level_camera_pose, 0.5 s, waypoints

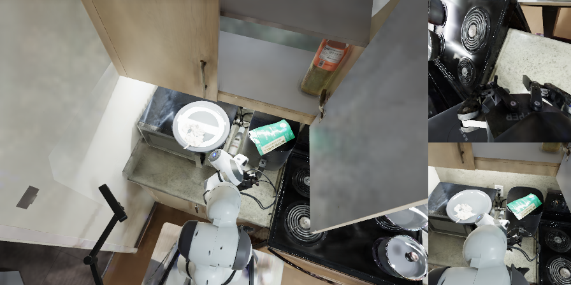R 197 1317 363, 57 80 -18, -82 55 -14, 63. Camera 1474, 0 91 42, 100 0 0
R549829341557580482418555486063

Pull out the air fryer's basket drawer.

R548831352520598495402521508062
